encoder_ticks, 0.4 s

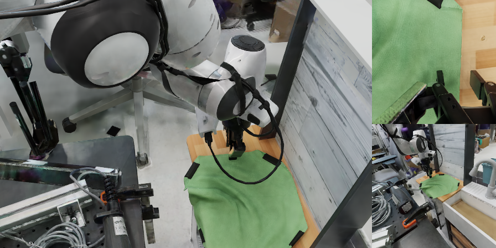R joints 19 65 10 -88 -21 151 44, 568 325 30, 1 0 -100, 3 100 0, 40. Camera 366 -267 814, 9 66 -74, 99 -13 0
2270,2783,2159,1047,1809,3771,2550,40

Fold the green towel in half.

2269,2799,2163,1068,1814,3763,2548,35
